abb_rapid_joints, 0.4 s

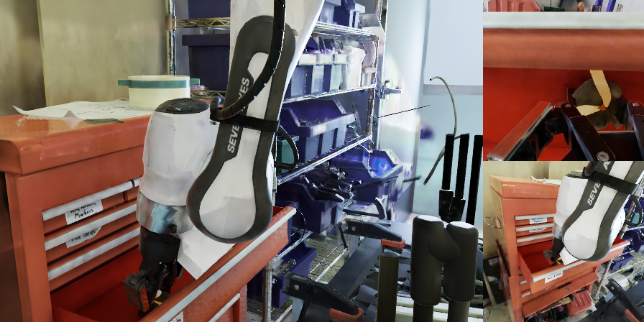R joints 33 49 -14 -119 -3 180 22, 580 179 32, 27 -7 -96, -10 99 -10, 39. Camera 109 651 418, 53 -82 -22, -84 -54 0
MoveAbsJ [33.3,49.1,-13.7,-118.7,-3.0,179.5,21.9], vmax, fine, tool0;
g_MoveTo 38.8;

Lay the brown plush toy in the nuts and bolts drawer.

MoveAbsJ [32.9,50.1,-13.5,-117.7,-3.0,179.9,21.9], vmax, fine, tool0;
g_MoveTo 0.3;
